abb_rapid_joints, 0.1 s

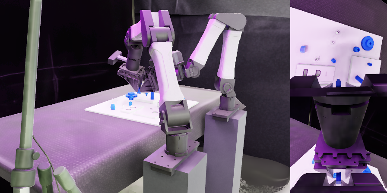R joints 38 85 21 48 29 -10, 338 -101 89, 96 14 -24, 21 -93 30, 10. L joints -41 125 110 -51 -4 -54, 359 -96 96, 35 -22 -91, 19 -94 29, 31. Camera -328 951 382, 51 -82 -25, -85 -53 0
T_ROB_R: MoveAbsJ [38.1,84.8,21.4,47.8,28.9,-10.4], vmax, fine, tool0;
T_ROB_R: g_MoveTo 9.5;
T_ROB_L: MoveAbsJ [-41.2,125.1,110.0,-51.2,-3.8,-54.2], vmax, fine, tool0;
T_ROB_L: g_MoveTo 31.1;

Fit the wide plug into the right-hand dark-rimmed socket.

T_ROB_R: g_MoveTo 0.0;
T_ROB_L: MoveAbsJ [-41.1,124.6,108.9,-50.7,-3.8,-54.1], vmax, fine, tool0;
T_ROB_L: g_MoveTo 31.7;
